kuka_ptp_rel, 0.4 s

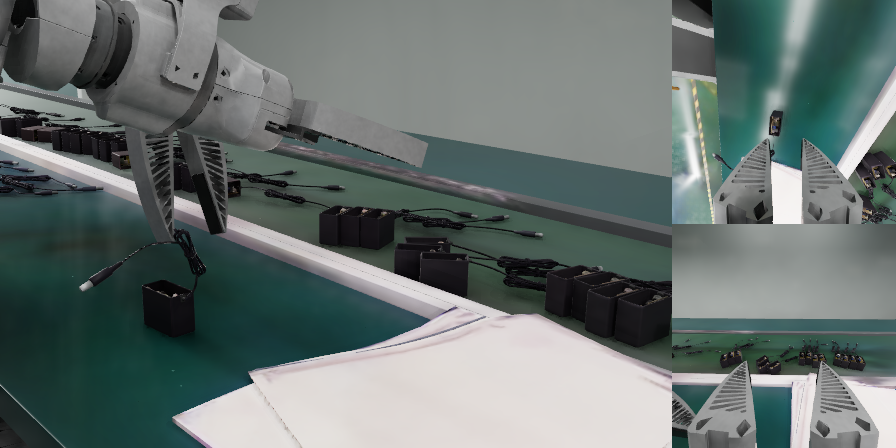R joints -128 3 8 -164 5 -17 6, 342 -248 184, 93 3 -36, 3 -100 0, 119. L joints -65 12 122 -125 50 -33 -22, 257 -107 98, -2 -29 -96, 97 21 -9, 54. Camera -120 -776 303, 61 74 -26, 77 -64 0

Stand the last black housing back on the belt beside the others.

L: PTP_REL {A1 0.34, A2 -2.36, A3 -0.83, A4 0.45, A5 1.52, A6 -1.15, A7 1.12}
L: GRIP(53.7)
